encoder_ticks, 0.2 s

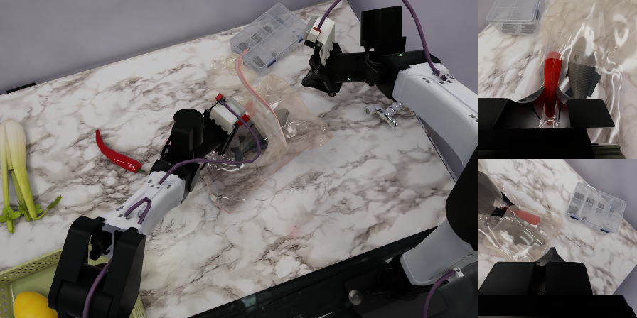R joints -9 107 79 -21 -40 -40, 472 -285 134, 59 56 -58, 71 -71 4, 0. L joints -36 136 87 23 21 15, 468 -92 29, 48 -78 -41, -87 -48 -9, 25. Camera 143 -10 743, 31 -10 -95, -33 -94 -1
1948,3263,2945,1811,1596,1594,0,1638,3594,3036,2315,2282,2217,25

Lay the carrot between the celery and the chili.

1953,3267,2949,1783,1586,1603,0,1656,3536,2977,2314,2298,2226,0
